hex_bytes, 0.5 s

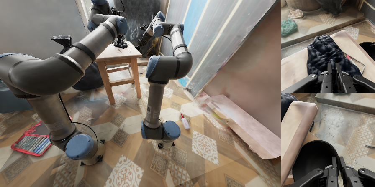R -4 265 927, -54 80 27, 69 23 69, 8. L -180 178 844, 14 71 69, 98 0 -19, 9. Camera 747, 4 72 69, 100 -5 0

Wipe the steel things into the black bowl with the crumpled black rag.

800800800800800800FFF8648D186A800800800FFF
